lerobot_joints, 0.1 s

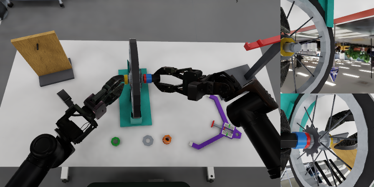R joints -32 -34 34 -81 9 -19 48, 546 -46 162, 34 83 -45, 75 6 66, 28. L joints -6 35 -24 -97 120 16 -4, 533 76 161, 76 -64 -5, 5 -1 100, 51. Camera 154 26 861, 43 -2 -90, 1 -100 3
{"right_j1.pos": -32.4, "right_j2.pos": -34.1, "right_j3.pos": 33.8, "right_j4.pos": -81.4, "right_j5.pos": 8.7, "right_j6.pos": -19.3, "right_j7.pos": 48.2, "right_grip.pos": 30, "left_j1.pos": -5.9, "left_j2.pos": 34.9, "left_j3.pos": -23.8, "left_j4.pos": -96.8, "left_j5.pos": 120.3, "left_j6.pos": 15.8, "left_j7.pos": -4.2, "left_grip.pos": 55}

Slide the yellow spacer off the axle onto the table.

{"right_j1.pos": -32.4, "right_j2.pos": -34.1, "right_j3.pos": 33.8, "right_j4.pos": -81.4, "right_j5.pos": 8.7, "right_j6.pos": -19.3, "right_j7.pos": 48.2, "right_grip.pos": 0, "left_j1.pos": -7.2, "left_j2.pos": 33.9, "left_j3.pos": -24.9, "left_j4.pos": -94.6, "left_j5.pos": 118.1, "left_j6.pos": 15.8, "left_j7.pos": -7.0, "left_grip.pos": 13}
